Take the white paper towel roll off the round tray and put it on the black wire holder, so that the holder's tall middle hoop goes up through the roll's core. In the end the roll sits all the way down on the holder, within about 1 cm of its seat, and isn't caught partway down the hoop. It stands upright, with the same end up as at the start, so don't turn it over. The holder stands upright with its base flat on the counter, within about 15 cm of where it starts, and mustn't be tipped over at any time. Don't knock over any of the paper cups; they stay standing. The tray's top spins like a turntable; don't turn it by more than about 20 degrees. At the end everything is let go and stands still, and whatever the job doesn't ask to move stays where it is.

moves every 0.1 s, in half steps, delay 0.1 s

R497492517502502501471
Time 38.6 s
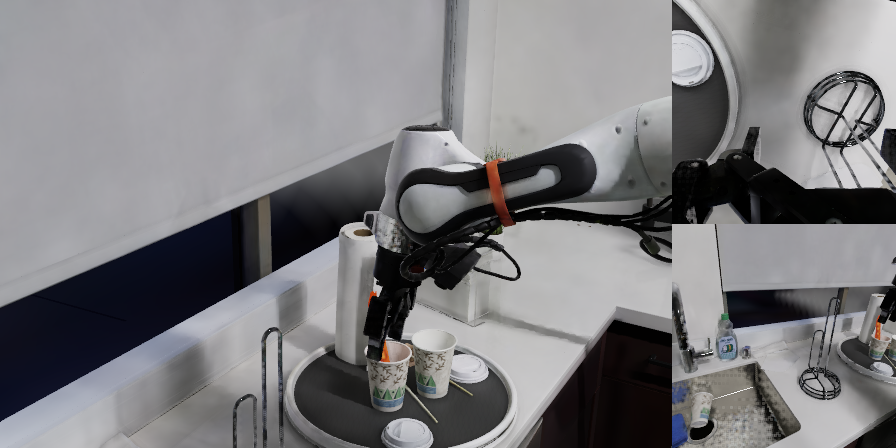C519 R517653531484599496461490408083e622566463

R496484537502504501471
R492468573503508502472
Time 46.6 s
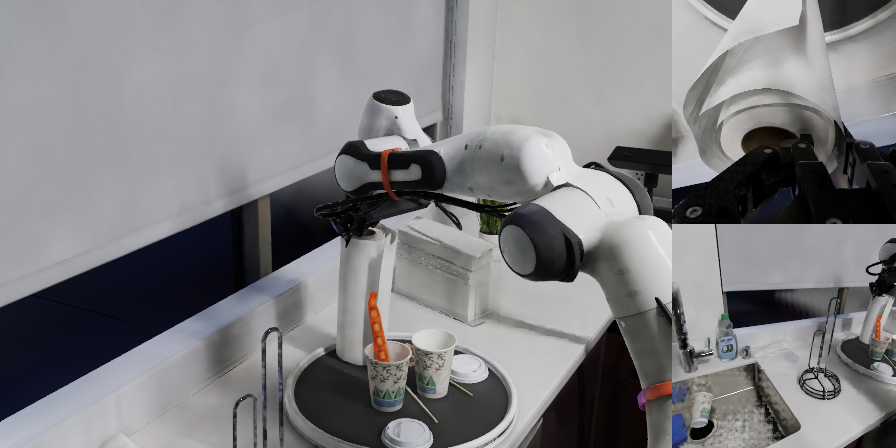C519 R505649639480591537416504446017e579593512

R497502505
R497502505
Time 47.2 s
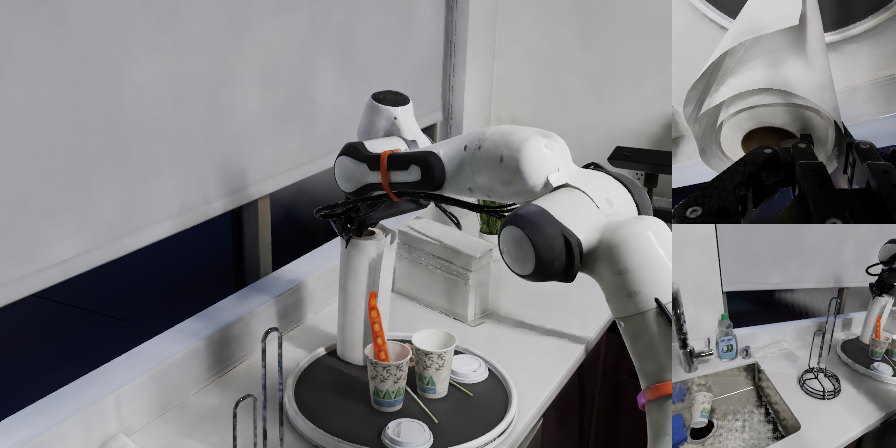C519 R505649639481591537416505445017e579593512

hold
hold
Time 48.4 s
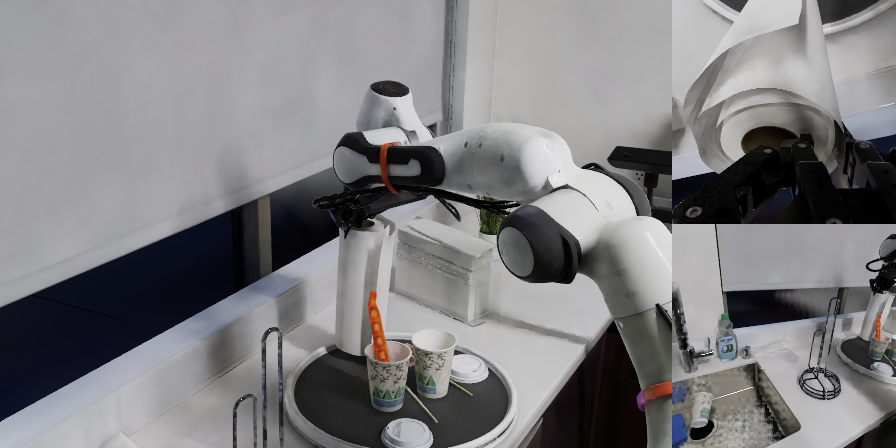C519 R504643640480590538416505446017e579593513

R522362473504494505490
R527342460509490509490
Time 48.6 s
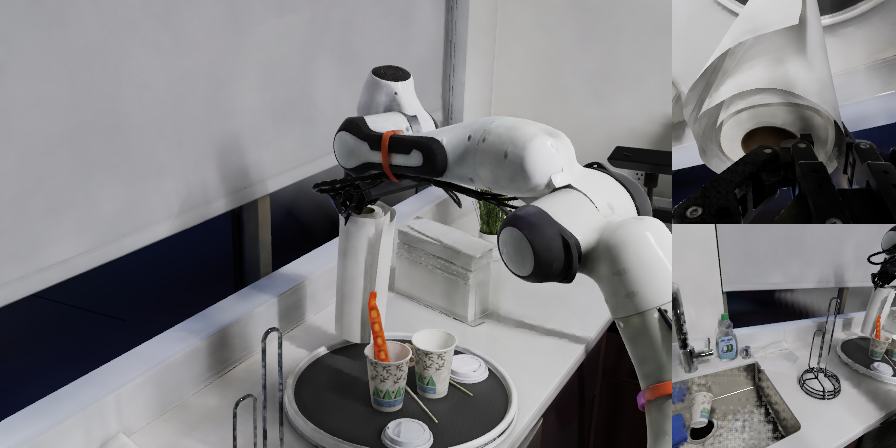C519 R504635640480590539416505446017e579593512

R530334437512480511490
R535336416512472511490
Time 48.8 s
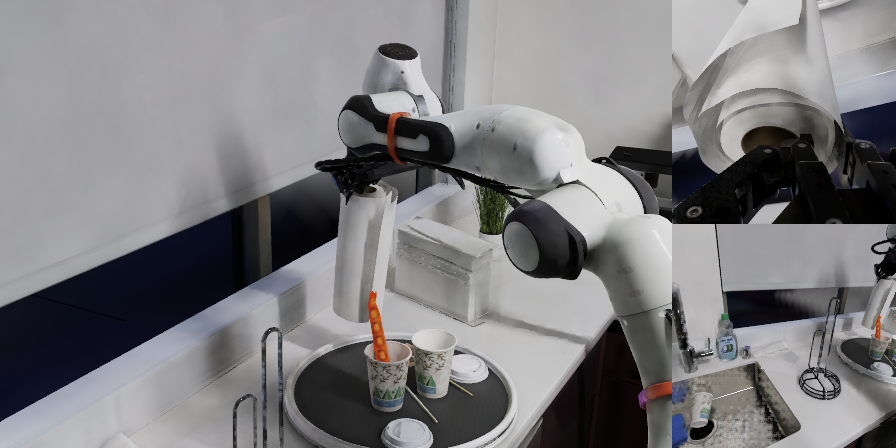C519 R505623640477587543416505445017e581590511

R531350391509462509490
R523364371504456509490
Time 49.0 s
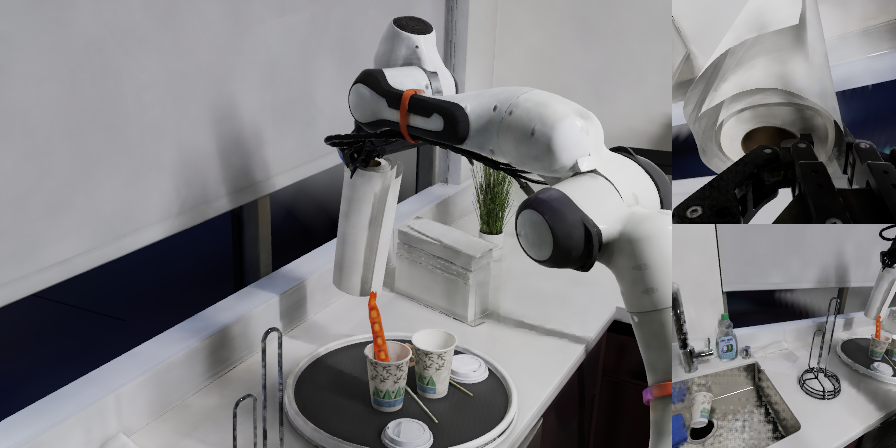C519 R507609637473584546419506441017e585585507

R510382350499452506490
R502392339495448504490
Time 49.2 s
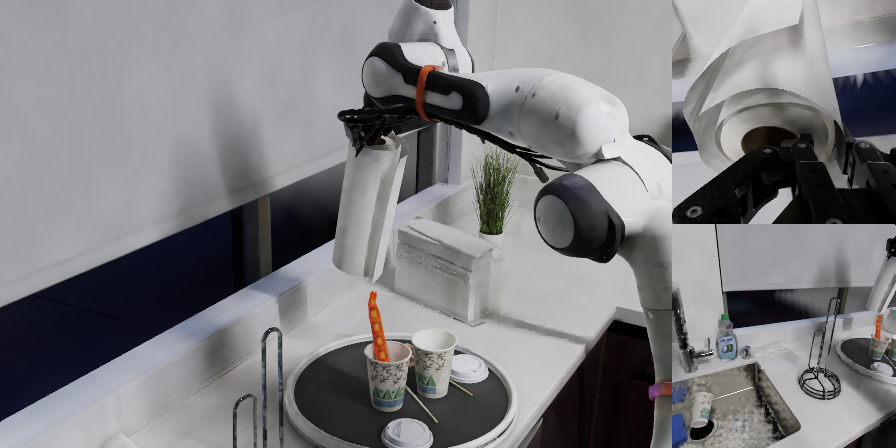C519 R509597630468583546425507434017e589580501

R491404330493446501490
R484410327491444500490
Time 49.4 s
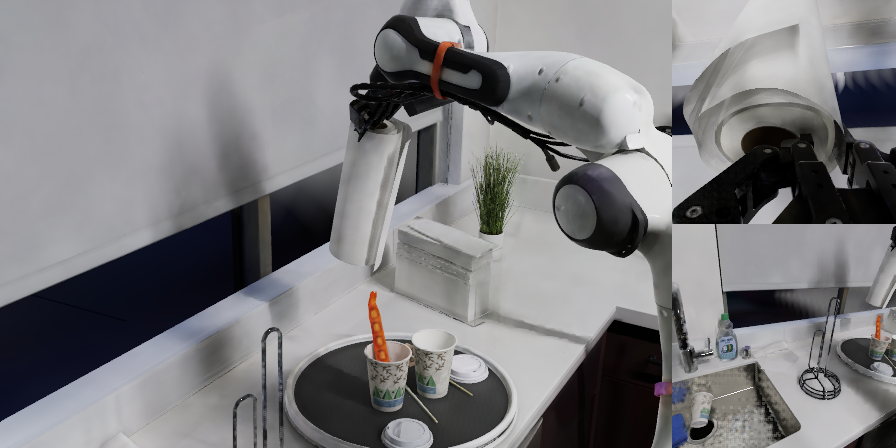C519 R509588620463583542432507427017e593576496

R474420323492442498490
R467426324491440495490
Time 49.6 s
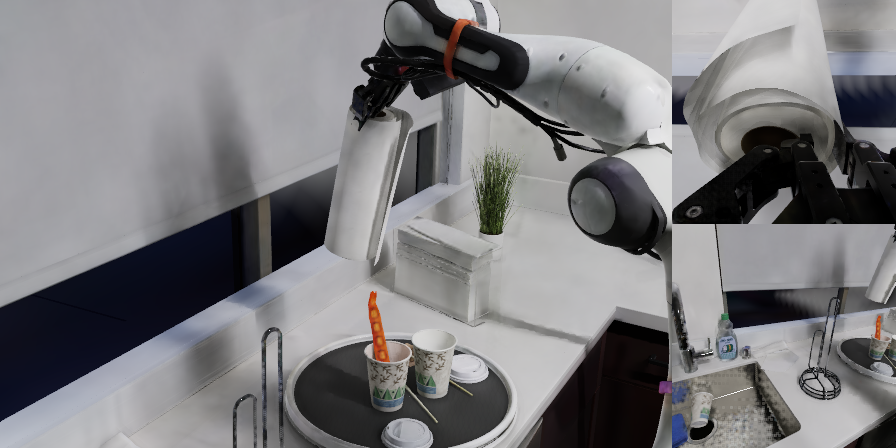C519 R508581608459584535442506419017e596573492

R458430324492440493490
R452434323493440492490
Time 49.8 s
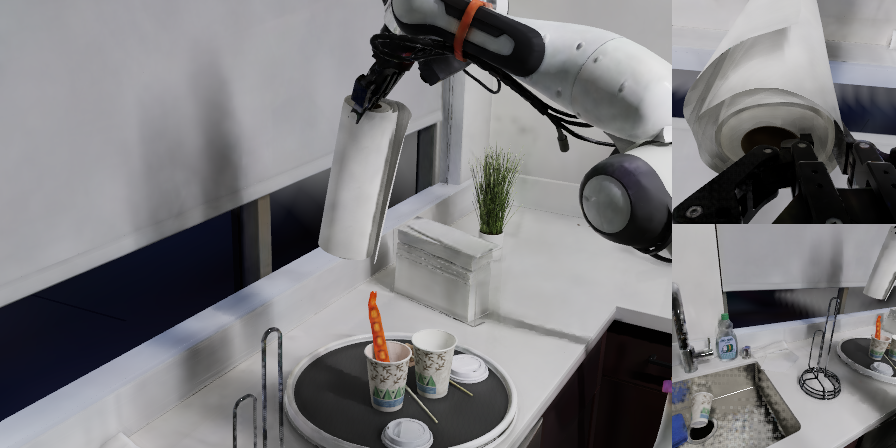C519 R507575596456585528453505412017e597572489

R447440324495440493490
R444444325495440493490
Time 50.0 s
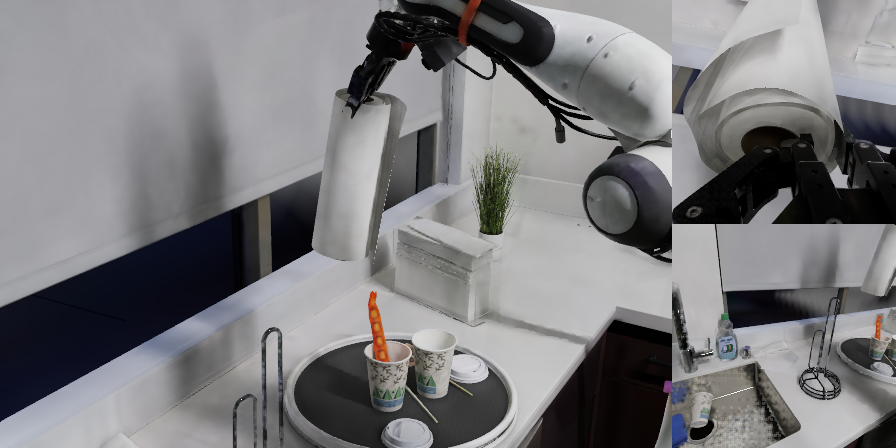C519 R503571584456587521465505406017e597571488

R442450324495440493490
R442454324497442494490
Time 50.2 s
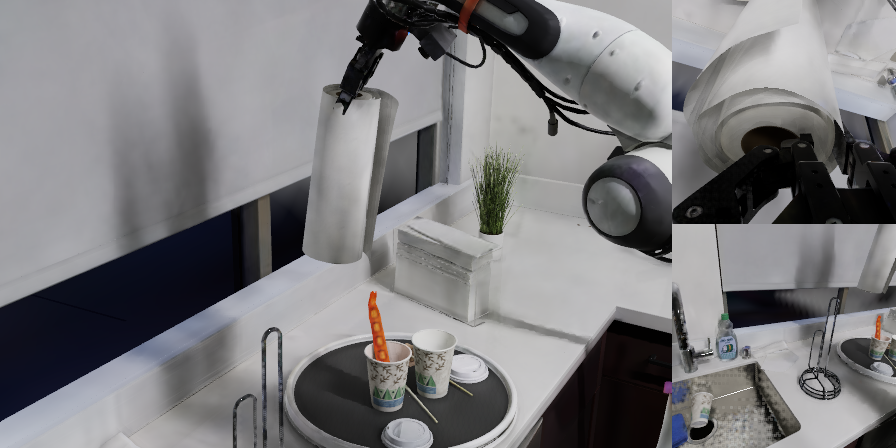C519 R500567571456589514478505403017e596571487

R437460328498444495490
R431466331499446497490
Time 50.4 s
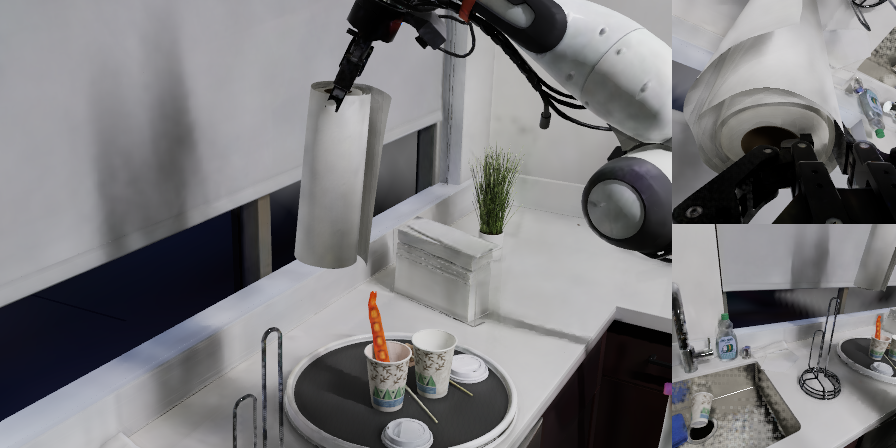C519 R496563558457590508490504401017e594572486

R431476331498448499490
R430482333498452499490
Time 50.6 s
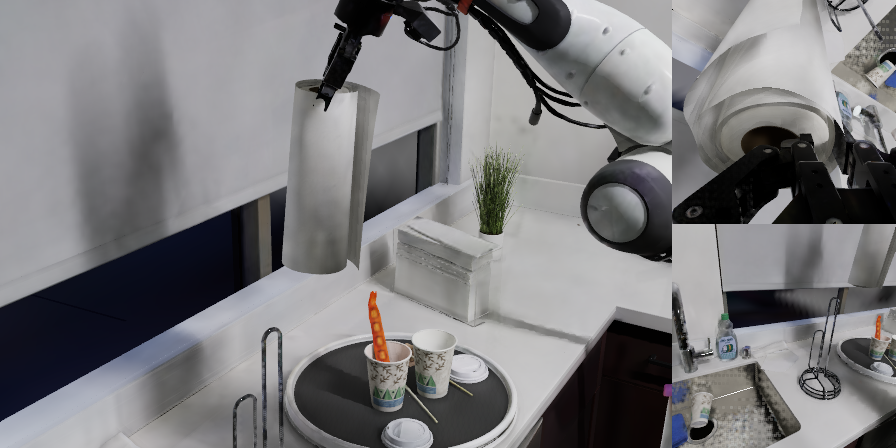C519 R492560545458591503502504400017e592572484

R437490342500458500490
R445494348499462502490
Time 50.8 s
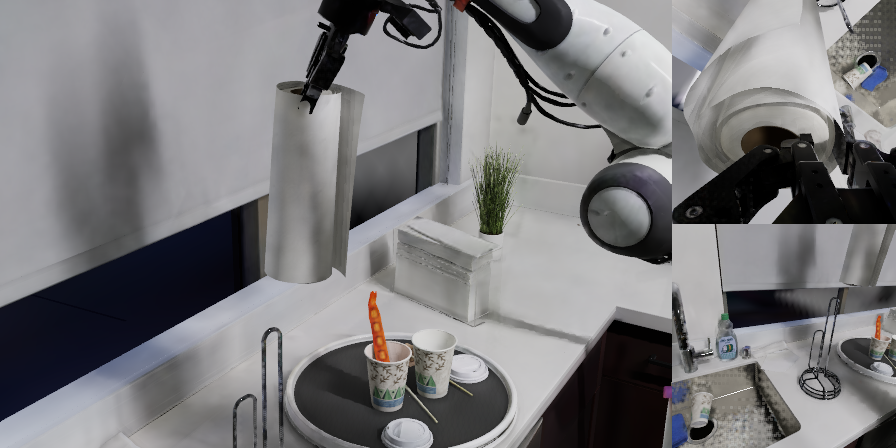C519 R487559533458591499512504401017e591572483

R456500368500472500490
R468506384500480500490
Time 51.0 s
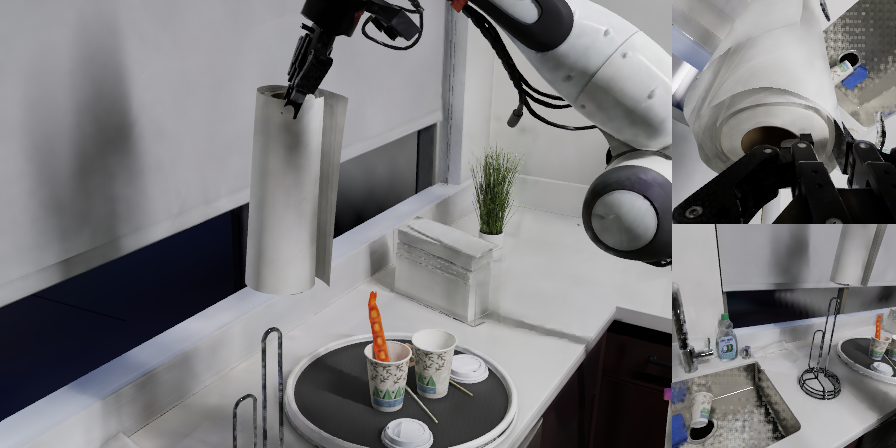C519 R482558523458591495520504402017e589572481

R481510407500488500490
R489514421500492500490
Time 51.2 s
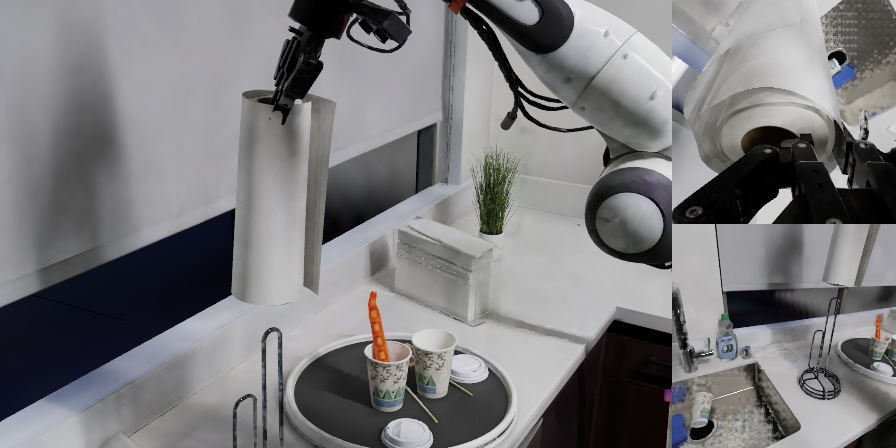C519 R479558515459591493524503403017e589572480

R497514439
R504514452
